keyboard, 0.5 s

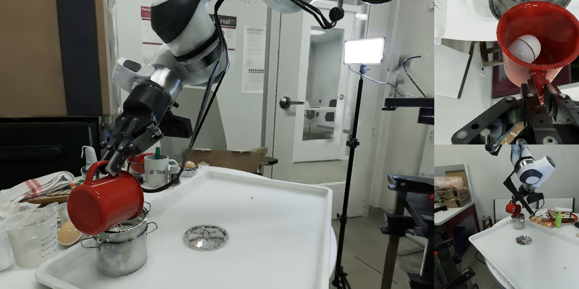R -177 122 415, -28 67 -69, 92 -1 -39, 13. Camera 323, 0 20 98, 100 -1 0

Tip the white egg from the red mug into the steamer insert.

> d4 f2 w8 k5 j2 x13
